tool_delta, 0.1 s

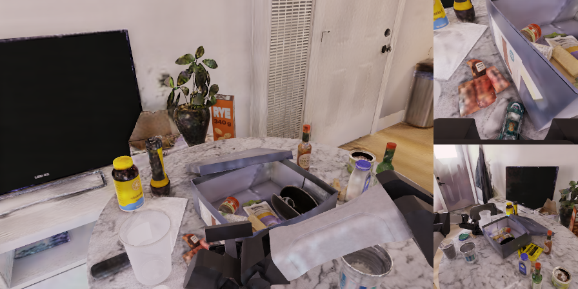R 0 570 457, -15 50 85, 99 1 17, 25. Camera 586, -2 45 89, 100 4 0

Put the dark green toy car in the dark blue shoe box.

R507497490503499496475
